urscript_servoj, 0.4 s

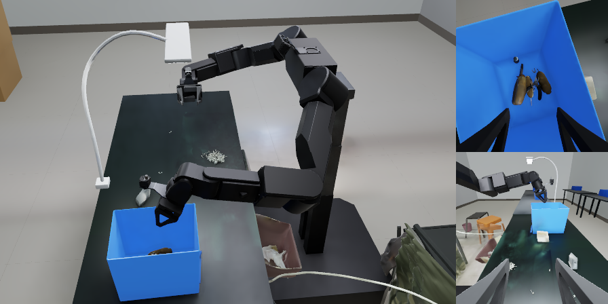R joints -51 48 58 -80 -57 64 -7, 422 -132 263, 1 100 -4, 100 -1 0, 54. L joints 43 -57 -25 72 64 -16 -75, 522 475 223, 46 -13 -88, -25 -97 2, 54. Camera 432 1384 1056, -9 -82 -56, -99 11 0
servoj([-0.8833, 0.8398, 1.0182, -1.3951, -1.0022, 1.1174, -0.1204]) # right
rq_move(118) # right
servoj([0.7538, -0.9877, -0.4408, 1.2575, 1.1206, -0.2730, -1.3103]) # left
rq_move(117) # left

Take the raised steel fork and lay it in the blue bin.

rq_move(114) # right
servoj([0.7660, -1.0069, -0.4256, 1.2893, 1.1267, -0.2642, -1.3158]) # left
rq_move(115) # left
